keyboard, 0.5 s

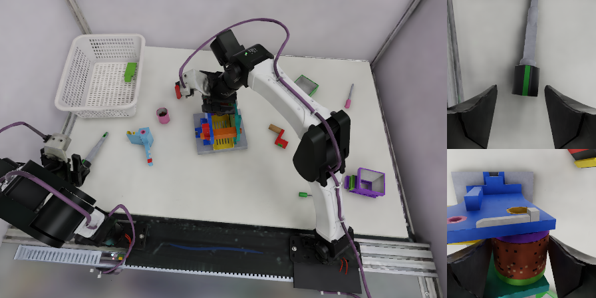R -10 670 507, -50 85 16, -13 -26 96, 68. L -446 793 343, 17 60 78, 98 1 -22, 59. Camera 829, 1 89 46, 100 -1 0

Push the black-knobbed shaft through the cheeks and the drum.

R> x41 L> f3 w3 x1
